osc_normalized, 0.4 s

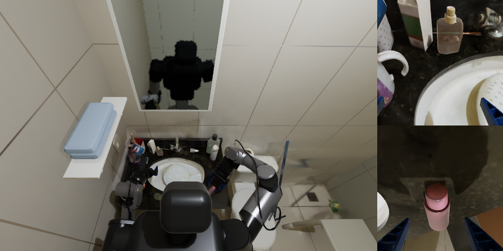R 313 -207 52, -40 40 -83, -70 -71 -1, 60. L 438 215 95, 80 -13 -59, -15 -99 1, 101. Camera -77 -28 1114, 65 -2 -76, -1 -100 1

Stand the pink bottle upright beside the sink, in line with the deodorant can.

[-0.081, 0.079, -0.163, 0.008, 0.003, 0.007, 0.04, 0.000, 0.000, 0.000, 0.000, 0.000, 0.000, -1.00]
